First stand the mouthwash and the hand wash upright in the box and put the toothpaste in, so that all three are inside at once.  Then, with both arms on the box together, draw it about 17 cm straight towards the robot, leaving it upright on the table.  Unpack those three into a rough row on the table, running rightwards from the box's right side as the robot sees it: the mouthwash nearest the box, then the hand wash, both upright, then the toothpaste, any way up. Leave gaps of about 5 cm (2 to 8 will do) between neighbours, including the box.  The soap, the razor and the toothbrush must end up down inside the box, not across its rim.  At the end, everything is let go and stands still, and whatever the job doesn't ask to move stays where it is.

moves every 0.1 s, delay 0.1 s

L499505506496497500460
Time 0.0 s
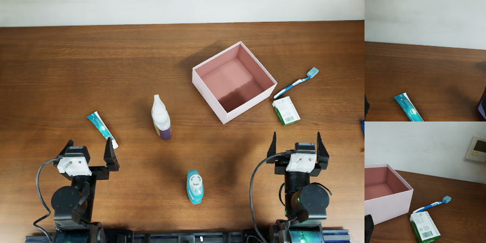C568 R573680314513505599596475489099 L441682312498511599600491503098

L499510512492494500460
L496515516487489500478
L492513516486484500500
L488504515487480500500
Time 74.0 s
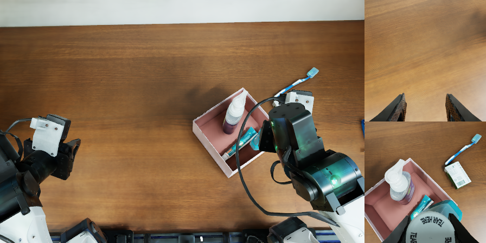C568 R557660315508571570599500488032 L435667307522567571595501469035

R524497503500488501490
R523498501500483501490
R522497501500479502490
R518499503502472502490
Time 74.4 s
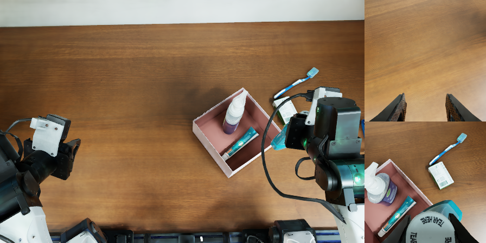C568 R571660315509573568599499488031 L435667307522567571595501469035

R512500506503466503490
R503511508504460504490
R497518510505457506490
R490521510508457506490
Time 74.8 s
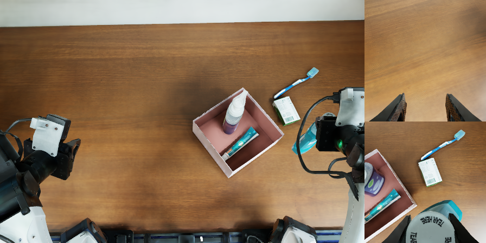C568 R584664315497576565600501504031 L435667307522567571595501469035

R486524510509458507490
R484524509511460507490
R483528508510462508490
R484527507510466508490
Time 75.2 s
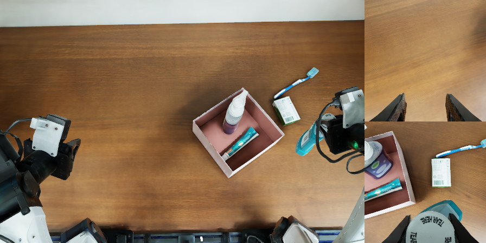C568 R587672318474576560593503537031 L435667307522567571595501469035

R484525507510469508490
R485521506511474508490
R486517507511477508490
R489514505510482507490
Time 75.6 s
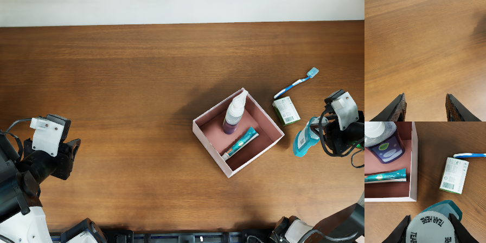C568 R587682320458575551580503560031 L435667307522567571595501469035

R491512504508486506490
R493508504507490506490
R493504503507493506490
R493502503506495506490
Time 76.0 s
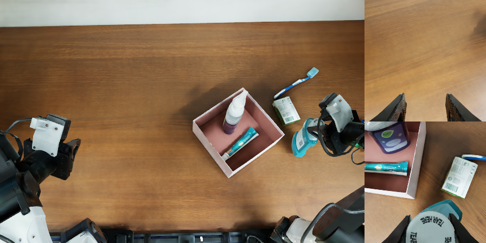C568 R587688321453576546571501570031 L435667307522567571595501469035

R494502503506496506490
R496504503505496506490
R496505503505496505490
R497504503505496505490
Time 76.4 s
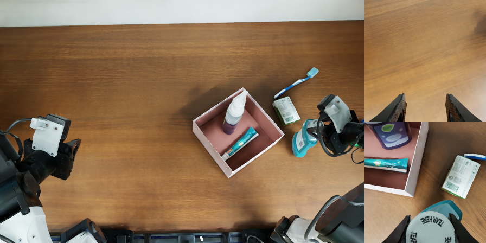C568 R588690322453576544568500573031 L435667307522567571595501469035

R496502503505497505490
R495500503505498506490
R494497503505499507490
R494496504505499507490
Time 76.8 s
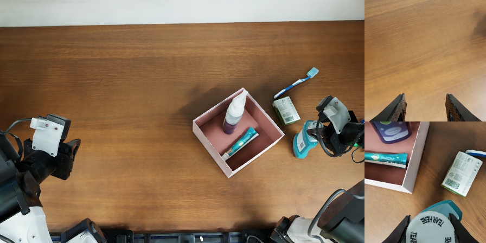C568 R588692321453577542566500575031 L435667307522567571595501469035

R494496504505499507490
R494496504505500507490
R493496503505500507490
R493496503505500506490
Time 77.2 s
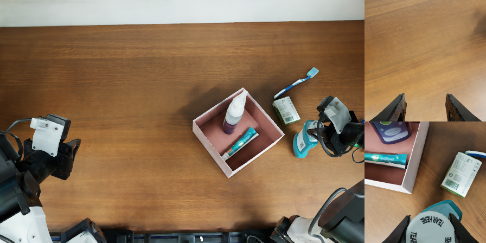C568 R589692322452577543566499575031 L435667307522567571595501469035

R492496502504500506490
R493498500502500505490
R494500499501500504490
R496501498
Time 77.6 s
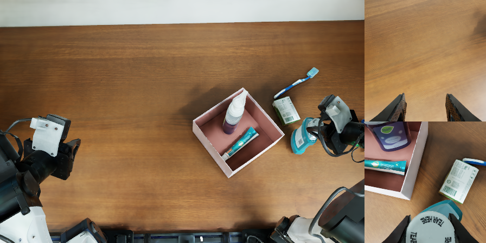C568 R588691323450573546566499575031 L435667307522567571595501469035

R498501498
hold
hold
hold
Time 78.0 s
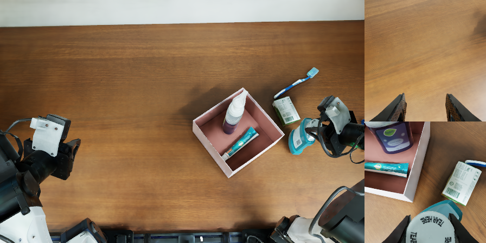C568 R587691323448572546566500575031 L435667307522567571595501469035

hold
R500501500500500499530
R500503500500500500530
R500504499499500499518
R501505498
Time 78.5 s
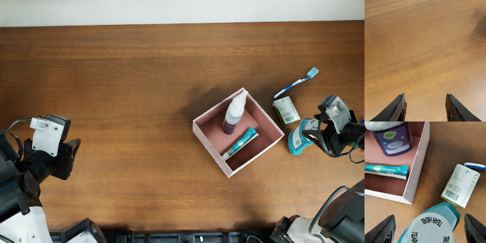C568 R587691323447571547566499575060 L435667307522567571595501469035

R506498494498503498500
R511491492498505499500
R507480492498509499500
R501471494500511498500
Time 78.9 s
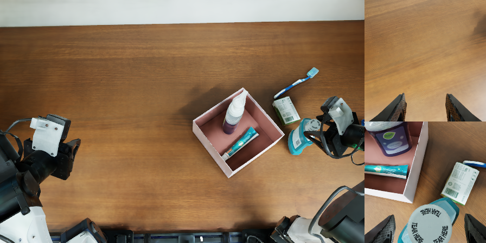C568 R588690322448570548569501573060 L435667307522567571595501469035

R488467500501515498520
R478470503500519499520
R469481503497522503510
R467491500493524506500
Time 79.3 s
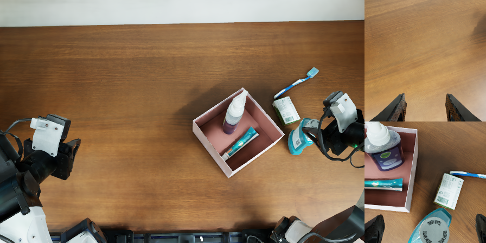C568 R584678323457567560576492564079 L435667307522567571595501469035

R470500498491527506500
R473504497491529506500
R475509495492532505500
R477512495492534505500
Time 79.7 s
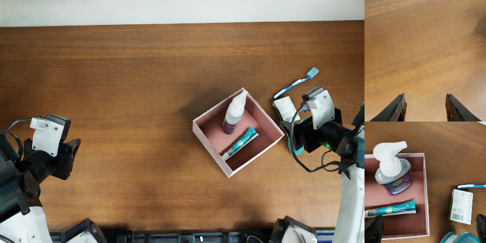C568 R569674324464564567585494552080 L435667307522567571595501469035

R480517493493536504500
R485520494494538503500
R489520494496539501500
R492518496498539500500
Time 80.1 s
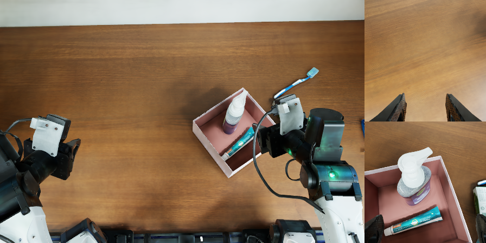C568 R553678321472565571593501536080 L435667307522567571595501469035

R496513499500538498500
R499508501502537498500
R500504505504533497500
R499500506505530497500
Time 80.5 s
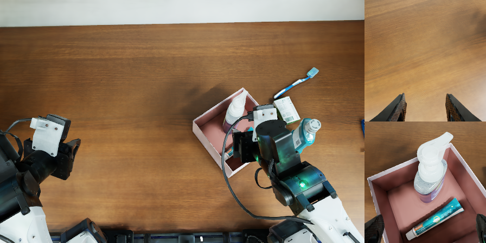C568 R542683318486568572599503516080 L435667307522567571595501469035

R499497510506524497500
R498491514508519498500
R502483515510515499500
R502485517509511499500
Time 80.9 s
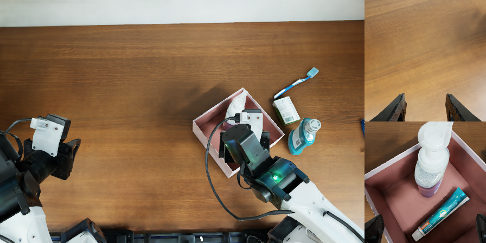C568 R538689317499571570600500502080 L435667307522567571595501469035

R503486518509509499500
R502489518508508498500
R504489515507507497500
R506490514506507497500
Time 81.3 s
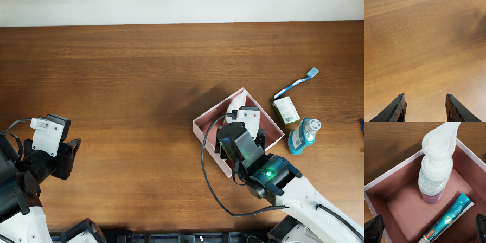C568 R536689320499570572600502499080 L435667307522567571595501469035

R507490515507507497500
R507491516507507497500
R508493515506506497500
R509494512505506496500
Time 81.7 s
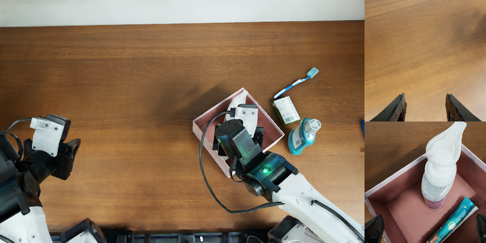C568 R535689322499568573600503498080 L435667307522567571595501469035

R509494508504505495500
R509494507504505495500
R509493507504505496500
R509493507504505496500
R508493507504505496500
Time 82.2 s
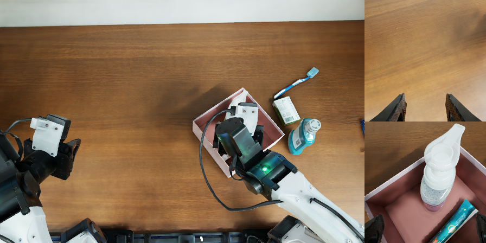C568 R536690323500568573600503498080 L435667307522567571595501469035

R508493506504505496500
R506492506504504497500
R504492505504503498500
R502493504503502499500
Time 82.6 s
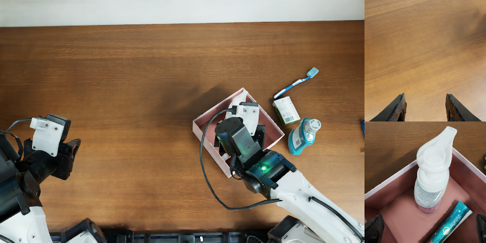C568 R537689324504567574600500495080 L435667307522567571595501469035

R501496502
R499498500
hold
hold
